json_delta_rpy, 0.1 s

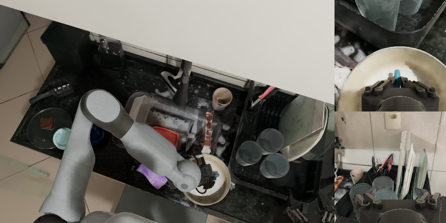R 357 -441 254, 91 24 -34, 26 -97 0, 89. L 350 -180 36, 30 -42 -85, -82 -58 0, 14. Camera 127 -51 1164, 35 13 -93, 34 -94 0

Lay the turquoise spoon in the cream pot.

{"left": {"position": {"x": 0.2, "y": -0.1, "z": -0.6}, "grip": 0.00}}
